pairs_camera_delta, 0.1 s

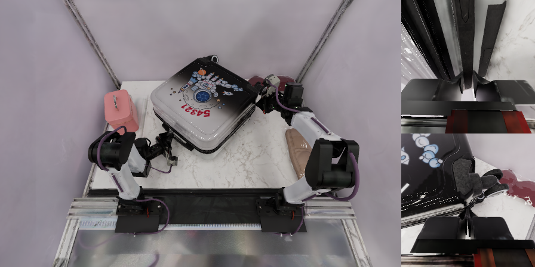R 275 -146 865, -48 -41 77, 83 -49 26, 0. L -145 6 910, 77 -44 46, -11 62 78, 22. Camera 856, -3 -50 -87

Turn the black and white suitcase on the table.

R: position x=-24 y=-15 z=+2 rotation rx=+2.2 ry=-5.4 rz=-5.5 | L: position x=+28 y=+25 z=-14 rotation rx=+0.5 ry=+2.8 rz=+4.9 grip=-22
